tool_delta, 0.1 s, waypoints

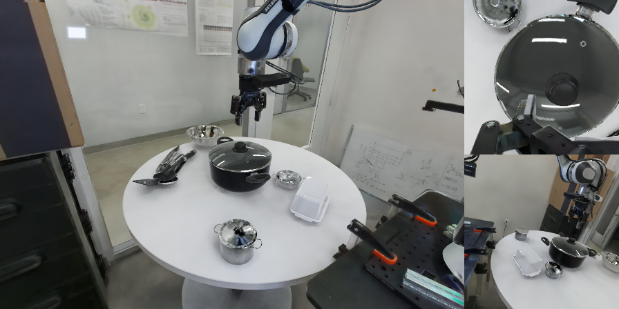R 63 259 763, 0 100 -1, -77 0 -64, 82. Camera 509, 1 45 89, 100 -2 0

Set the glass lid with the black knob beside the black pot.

R494496499502499500500
